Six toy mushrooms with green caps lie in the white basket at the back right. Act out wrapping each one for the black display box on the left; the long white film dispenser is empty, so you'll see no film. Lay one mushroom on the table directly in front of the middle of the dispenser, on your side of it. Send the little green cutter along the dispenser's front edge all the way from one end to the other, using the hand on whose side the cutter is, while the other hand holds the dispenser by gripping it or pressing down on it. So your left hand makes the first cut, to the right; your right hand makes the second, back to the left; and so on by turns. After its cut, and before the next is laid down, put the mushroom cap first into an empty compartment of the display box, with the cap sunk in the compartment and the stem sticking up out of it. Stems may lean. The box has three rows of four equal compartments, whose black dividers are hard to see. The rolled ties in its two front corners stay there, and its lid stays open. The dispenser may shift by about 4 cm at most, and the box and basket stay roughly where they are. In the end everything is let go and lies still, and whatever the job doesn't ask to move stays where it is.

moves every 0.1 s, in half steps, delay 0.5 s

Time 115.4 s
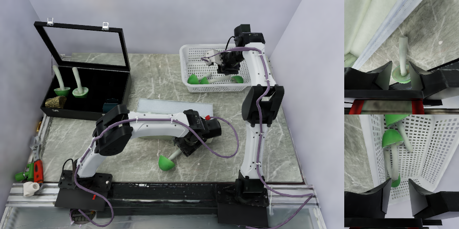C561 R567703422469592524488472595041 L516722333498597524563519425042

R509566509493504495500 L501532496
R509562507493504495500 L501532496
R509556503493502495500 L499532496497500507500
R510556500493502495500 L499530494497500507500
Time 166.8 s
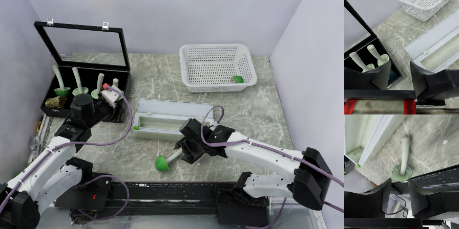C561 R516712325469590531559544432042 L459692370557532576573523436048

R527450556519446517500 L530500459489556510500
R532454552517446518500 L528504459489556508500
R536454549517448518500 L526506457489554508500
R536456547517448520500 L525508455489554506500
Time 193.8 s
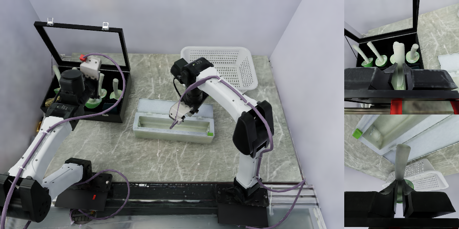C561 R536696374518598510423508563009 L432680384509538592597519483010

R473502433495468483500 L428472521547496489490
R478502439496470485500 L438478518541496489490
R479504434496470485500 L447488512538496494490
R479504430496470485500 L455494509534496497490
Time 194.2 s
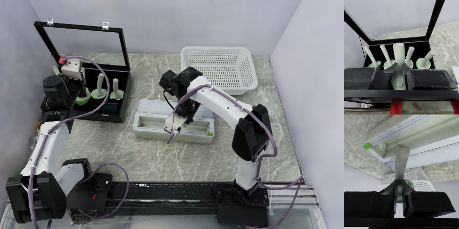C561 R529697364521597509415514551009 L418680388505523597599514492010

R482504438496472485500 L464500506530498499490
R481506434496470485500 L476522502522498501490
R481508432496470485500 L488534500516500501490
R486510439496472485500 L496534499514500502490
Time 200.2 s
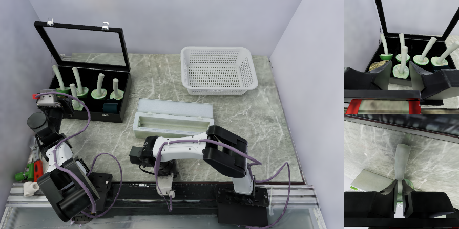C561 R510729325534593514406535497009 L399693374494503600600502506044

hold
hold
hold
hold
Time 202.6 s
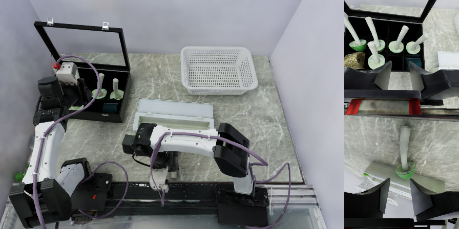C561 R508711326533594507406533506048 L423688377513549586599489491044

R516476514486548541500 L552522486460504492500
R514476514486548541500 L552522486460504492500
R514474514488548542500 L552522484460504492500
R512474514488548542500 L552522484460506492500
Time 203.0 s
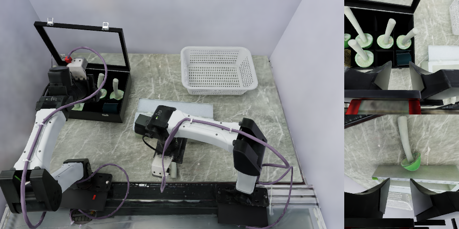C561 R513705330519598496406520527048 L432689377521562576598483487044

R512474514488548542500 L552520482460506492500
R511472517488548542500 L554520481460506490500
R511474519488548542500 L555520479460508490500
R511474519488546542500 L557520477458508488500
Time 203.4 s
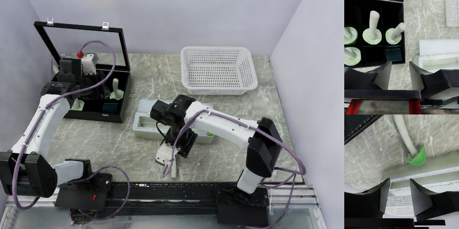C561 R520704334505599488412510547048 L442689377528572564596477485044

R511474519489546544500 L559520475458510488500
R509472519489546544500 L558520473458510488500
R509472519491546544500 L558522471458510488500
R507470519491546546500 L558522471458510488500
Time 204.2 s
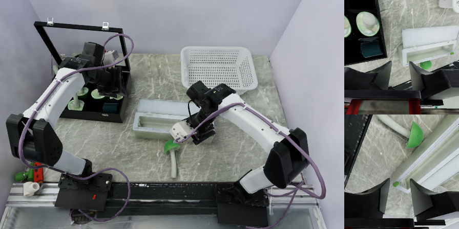C561 R533701340471594484444497582048 L458690375539585535592464485044

R512474524495544543500 L551522474462510490500
R512472526497544543500 L547526476466508491500
R512476526500540540500 L537534480470506493500
R511480529504538538500 L532536485477506494500
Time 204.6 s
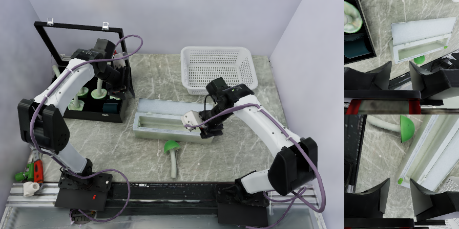C561 R539701343455588488465495594048 L466692374544588519590458486044

R504492528507528531500 L522542488481504495500
R500500526508520527500 L517544493487504496500
R491510522509512521500 L513548494489502498500
R487518518511506517500 L511556490491502497500
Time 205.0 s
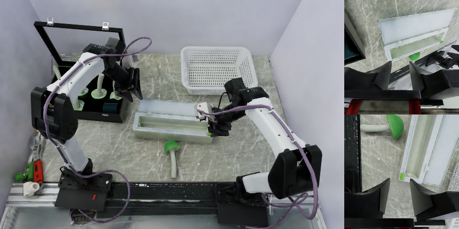C561 R546701345442581496489498599048 L473694373548588505587453488044

R484522515510504515500 L505562483488502500500
R484518515510502515500 L505560481488502500500
R484506517510502515500 L506548485490500500500
R485500519510502515500 L506544485490500500500
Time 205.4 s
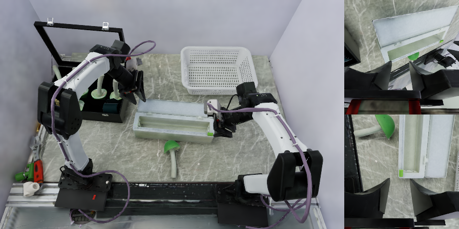C561 R550704347435576503504499600048 L476698373549587500586451489044

R484500517508502513500 L504540485490500500500
R486502514506502513500 L503542483490502500500
R486498512506502513500 L503538483490502500500
R486500512504502514500 L503540481488502500500
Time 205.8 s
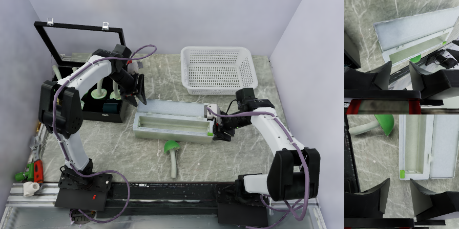C561 R550711346435576504506500600048 L476703373549587499586451489044

R486500512504502514500 L503540481488502500500
R486502512504502514500 L503542481488502500500
R486498512504502514500 L503538479488502500500
R486492512506502513500 L503532479490502500500
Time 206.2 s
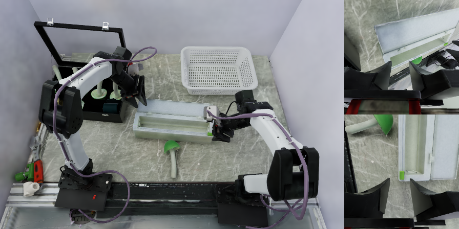C561 R550713346435575505506499600048 L476705373549587499586451489044

R486488514506502513500 L503526481490502500500
R486486512506502513500 L503526481490502500500
R486486512506502513500 L501524482490502500500
R485486510504502514500 L501524480490502500500
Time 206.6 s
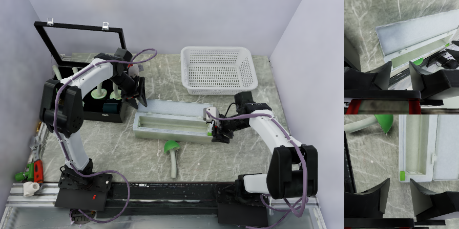C561 R550715346435576504506499600048 L476707373549587499586451489044

R487486510504502512500 L501522482490500500500
R491490507503500508500 L502514488492500499500
R495492505 L503504495
R498496502
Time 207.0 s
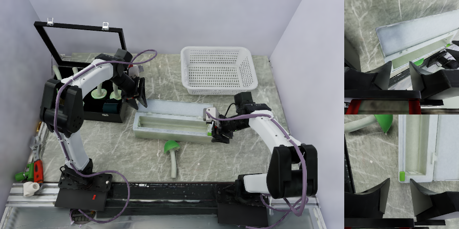C561 R550716347434575505506499600048 L476708373549587499586451489044

hold
hold
hold
R500498502502500500460 L498510500
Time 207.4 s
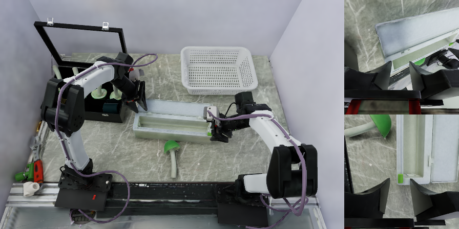C561 R548715348431572506506498600048 L476711371549587494586450491044

R501498504502500500460 L498518500
R501498504502500500470 L498524500502500502500
R501500504500500498495 L498522500
R501500504500500500495 L494520503501500504500
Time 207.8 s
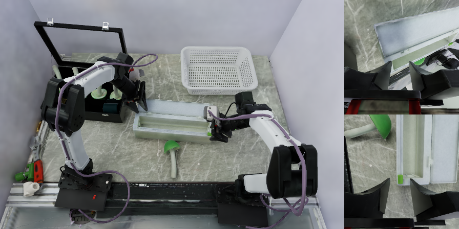C561 R548715348430571506506498600048 L477711371550587494586450491044

R501498504500500500495 L492520503501500506500
R501498504 L488524502499502508500
R501498504 L486528500500502510500
R501498504 L484530501500502512500
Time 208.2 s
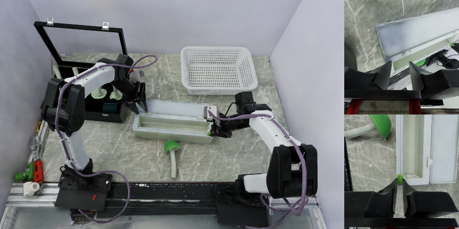C561 R548715348430571506506497600012 L476713370550587494586450491044

R501498504 L484528501500502510500
L484528501500502510500
L484528501500502510500
L484528501500502510500
L484528501500502510500
L486528500500502510500
L486528500500502510500
L486528500500502510500
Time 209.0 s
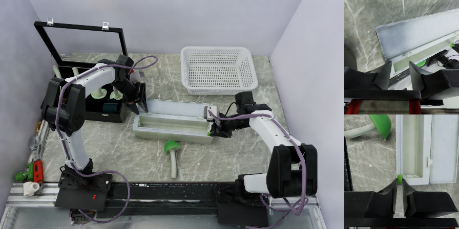C561 R548715348430571506507498600012 L477714371550586494586450491044

L486528500500502510500
L486528500500502510500
L486528500500502510500
L486528500500502510500
L486528500500502510500
R484496515504506499490 L486528500500502510500
R466494528504512501490 L486528500500502510500
R439492534505512503490 L486528500500502510500
R419490537507514505490 L486528500500502510500
R421490539509514509490 L486528500500502510500
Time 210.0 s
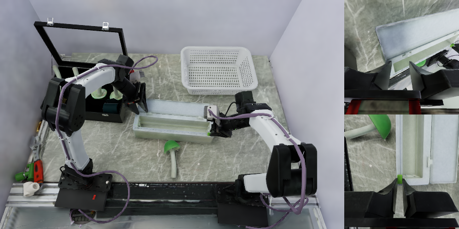C561 R548715348430571506507498600012 L477714371550586494586450491044

R415490538510514511490 L486528500500502510500
R411490536510512513490 L486528500500502510500
R408490533510510515490 L486528498500502510500
R402490534512508514490 L486528498498502511500
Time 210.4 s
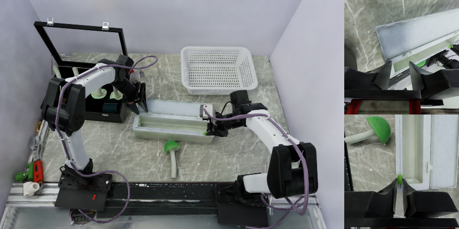C561 R543714349430571506507499600012 L477714371550586495586450491044

R402490532512506514490 L486528498498502511500
R405488529512506514490 L486528498498502511500
R403488529510506513490 L486528498500502510500
R401488530510506513490 L486528500500502510500
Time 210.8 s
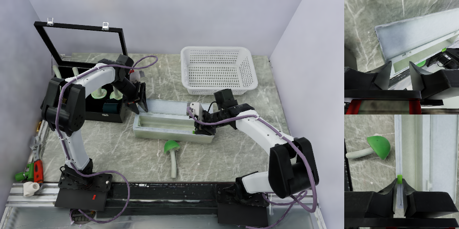C561 R531714350429571506509500600012 L477714371550586495586450491044

R405488527510506511490 L484528501500502510500
R403488527510506511490 L484528501500502510500
R403490526510506511490 L486528500500502510500
R409490525508504511490 L484528501500502510500
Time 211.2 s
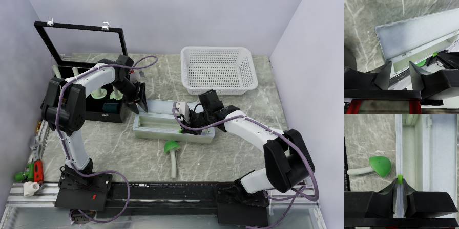C561 R517714351426567506507499600012 L477714371550586494586450491044

R404490523508504511490 L486528500500502510500
R404492521508504511490 L486528500500502510500
R410492520510504511490 L484528501500502510500
R416494517509504509490 L484528501500502510500
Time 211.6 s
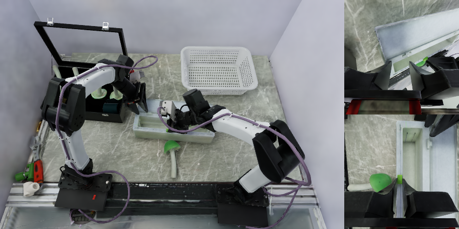C561 R503714352424565505506500600011 L477714371550586494586450491044

R428494516509504507490 L486528500500502510500
R435496514509502507490 L486528500500502510500
R450496514509502507490 L486528500500502510500
R457496511509502507490 L484528501500502510500
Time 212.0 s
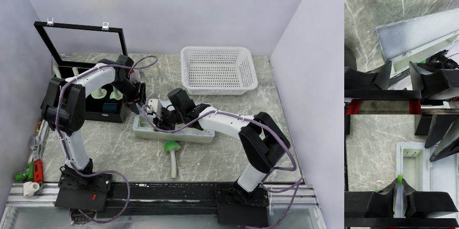C561 R490714353422563504505501600011 L477714371550586494586450491044

R461496510509502505490 L486528500500502510500
R463496510511502504490 L486528500500502510500
R465496510511500504490 L486528500500502510500
R467498509511500504490 L484528501500502510500
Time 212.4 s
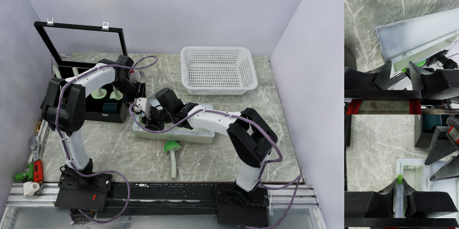C561 R480715353421562503505501600011 L477714371550586494586450491044

R467496507511500504490 L486528500500502510500
R467496507511500504490 L484528501500502510500
R473498506511500504490 L484528501500502510500
R479498505511500504490 L484528501500502510500
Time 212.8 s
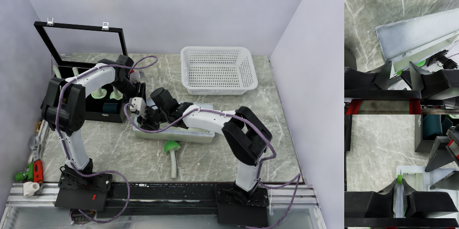C561 R476715354421561503505501600011 L477714371550586494586450491044

R483498507511500504490 L486528500500502510500
R485498506511500504490 L486528500500502510500
R485498506511500504490 L484528501500502510500
R485498506511500504490 L484528501500502510500
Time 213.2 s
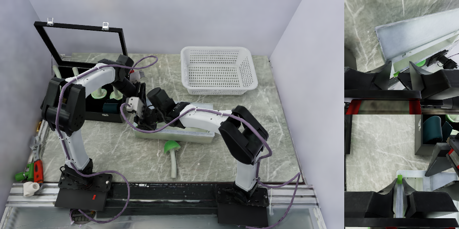C561 R473715354421561503505501600011 L477714371550586494586450491044

R487498506509500505490 L486528500500502510500
R491498506507500503490 L486528500500502510500
R495498505507500503490 L486528500500502510500
R495498505507500503490 L484528501500502510500
R495498505507500503490 L486528500500502510500
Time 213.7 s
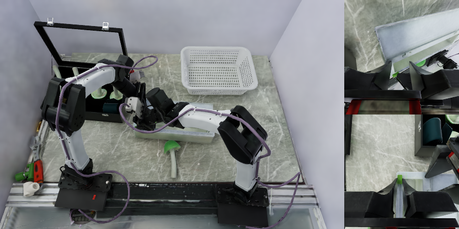C561 R472715354421561504505500600011 L477714371550586494586450491044

R495498505507500503490 L484528501500502510500
R495498505507500503490 L484528501500502510500
R495498505507498503490 L484528501500502510500
R495498505505498503490 L486528500500502510500
R495498505505498503490 L486528500500502510500
R495498505507500503490 L486528500500502510500
R495498505507500503490 L484528501500502510500
R497492505507500503531 L488498504500502510500
R499486504505498503531 L493468505500502510500
R502480502505498503527 L497440509500502510500
R510488496 L497440507502502510500
R521462495 L495450497501504508500
R529434493493502497500 L489472483499508508500
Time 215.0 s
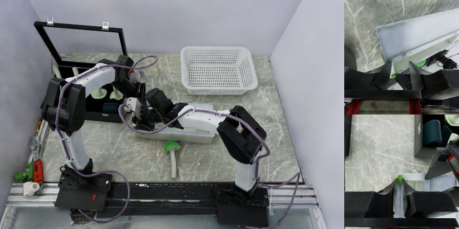C561 R471714354420560504505499600013 L477714371550586494586450491044

R537406492493502497500 L488480478497510509500
R533408489 L490478485501510506500
R557414489 L493474491505512505500
R585440485491502497500 L495472493505516505500
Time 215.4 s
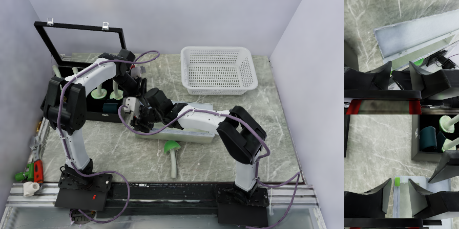C561 R470713355419558506504494600041 L478709373548588495587452490044

R608454481489500494500 L496470490507518505500
R593472475487500494500 L497472492507514505500
R596488467480500489500 L496476488505518505500
R599502460475502486500 L498472486507522507500
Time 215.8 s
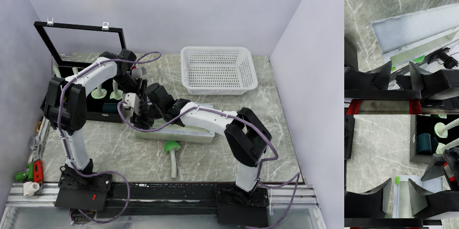C561 R470704355419558507503492600041 L477708371546589491588454488044

R607512459473504482500 L498468488509526507500
R615500474473514484500 L502470486511532506500
R611488484476522488500 L503472481511536508500
R593490485478520489500 L499476484509532509500
